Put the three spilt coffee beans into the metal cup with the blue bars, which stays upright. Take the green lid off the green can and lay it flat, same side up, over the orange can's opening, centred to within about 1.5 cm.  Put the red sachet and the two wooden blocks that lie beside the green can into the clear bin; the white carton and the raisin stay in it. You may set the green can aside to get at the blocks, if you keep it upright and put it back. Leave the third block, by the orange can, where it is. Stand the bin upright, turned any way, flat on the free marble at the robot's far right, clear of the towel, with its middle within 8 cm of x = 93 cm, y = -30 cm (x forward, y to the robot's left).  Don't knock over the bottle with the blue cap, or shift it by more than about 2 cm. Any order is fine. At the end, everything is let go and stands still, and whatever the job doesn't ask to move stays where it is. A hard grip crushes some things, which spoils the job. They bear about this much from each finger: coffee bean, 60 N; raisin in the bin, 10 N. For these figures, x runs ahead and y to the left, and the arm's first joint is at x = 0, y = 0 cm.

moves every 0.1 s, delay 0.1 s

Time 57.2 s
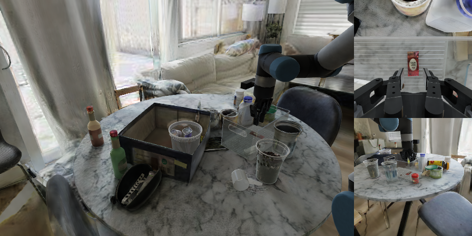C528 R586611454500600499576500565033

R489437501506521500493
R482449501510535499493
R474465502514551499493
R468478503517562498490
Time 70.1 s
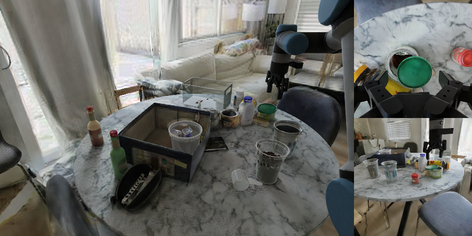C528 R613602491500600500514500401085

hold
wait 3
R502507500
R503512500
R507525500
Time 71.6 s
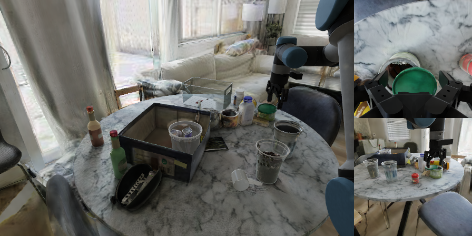C528 R615615491500600501514501401085

R495509498
R496507499
R497506499
R498505499
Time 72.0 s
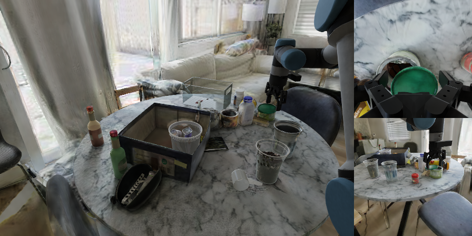C528 R614616491500600501514501401085

R498504499
R499503499
hold
hold
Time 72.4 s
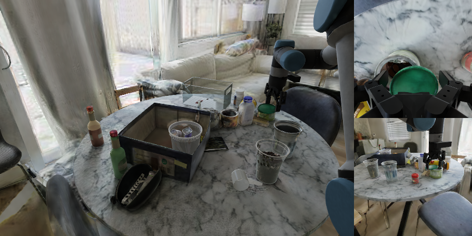C528 R613617491500600500514500401085

hold
hold
hold
R501499501500500500460
R501499501500500500460
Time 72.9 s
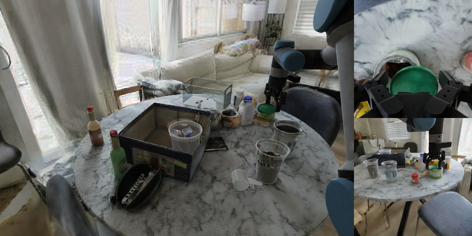C528 R613618490500600500514500401085

R501499501500500500460
hold
R500499500500500500460
R500499500500500500460
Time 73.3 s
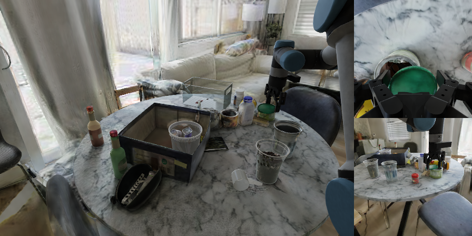C528 R613617491500600500514500401076

R500494500500500500460
R500489500
R500474500
R501459501
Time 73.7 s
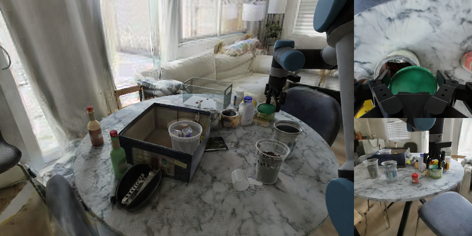C528 R613617490500600499514500401076

R499443501501498500490
R498431501501497500490
R488433499501485500490
R478439498501474500490
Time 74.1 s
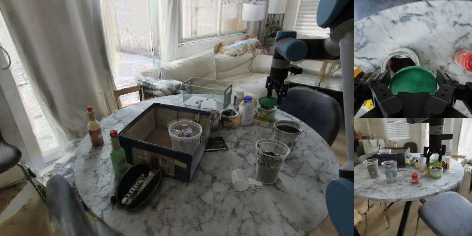C528 R613604490499600499516500401076

R463454496501457500490
R451468494501443500490
R442480493501433500490
R437488493501427500490
